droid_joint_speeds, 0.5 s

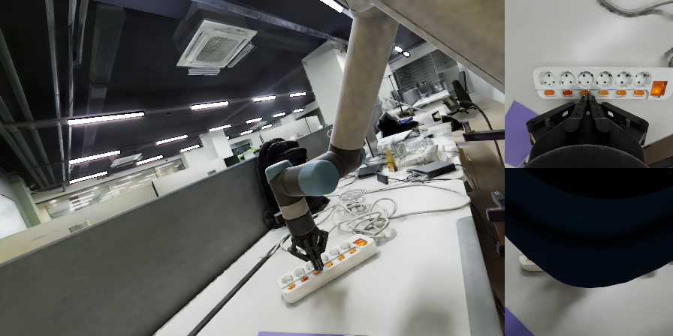R joints -196 -65 119 -143 -90 17, 527 -13 61, -1 0 -100, -54 -84 1, 1. Camera 181 413 407, 72 -69 -5, -66 -65 -38

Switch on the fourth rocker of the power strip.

[-0.02, 0.02, 0.02, -0.04, 0.00, -0.01, 1.00]
